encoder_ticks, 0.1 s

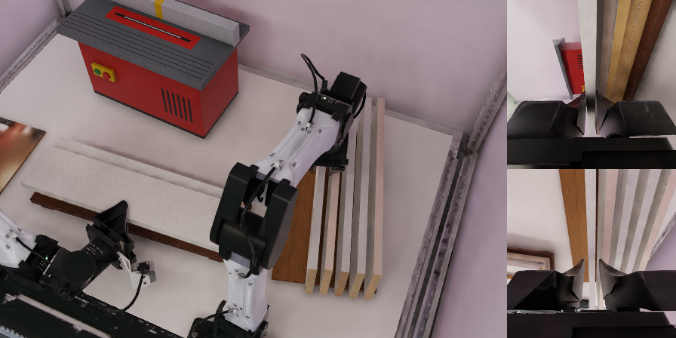R joints -11 96 82 -52 -8 -19, 365 -364 149, 43 6 -90, 18 -98 2, 26. L joints -92 106 36 44 -71 63, 159 -14 109, 94 -32 -13, -14 0 -99, 15. Camera -309 -439 1073, 55 18 -82, 31 -95 0
1918,3136,2981,1454,1954,1828,26,1000,3251,2454,2549,1239,2769,15

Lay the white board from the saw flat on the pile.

1918,3136,2981,1454,1954,1828,25,1000,3257,2450,2542,1226,2755,0
